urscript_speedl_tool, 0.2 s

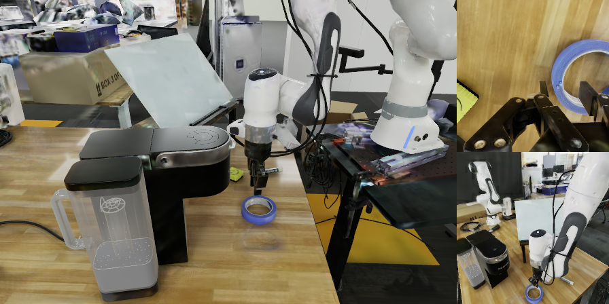R 87 529 717, 1 100 0, 18 0 -98, 42. Camera 590, 0 49 87, 100 -1 0

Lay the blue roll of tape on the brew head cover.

speedl(in_tool([0.001, 0.000, 0.047, 0.00, 0.00, 0.00]), a=5)
rq_move(134)
